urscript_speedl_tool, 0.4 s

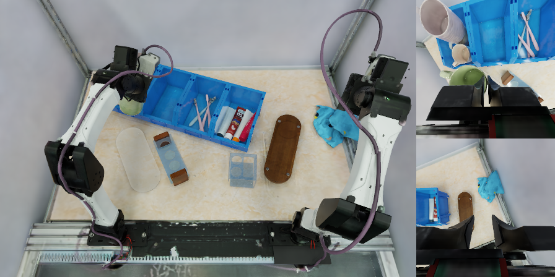R 406 649 467, 27 69 67, 92 0 -38, 47. L -247 750 598, 15 79 60, 89 16 -43, 7. Camera 964, -2 87 49, 100 3 0

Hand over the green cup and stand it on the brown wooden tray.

speedl(in_tool([-0.045, -0.140, 0.002, 0.18, -0.28, 0.10]), a=5) # right
rq_move(118) # right
speedl(in_tool([-0.003, 0.103, -0.003, -0.28, -0.04, 0.42]), a=5) # left
rq_move(255) # left
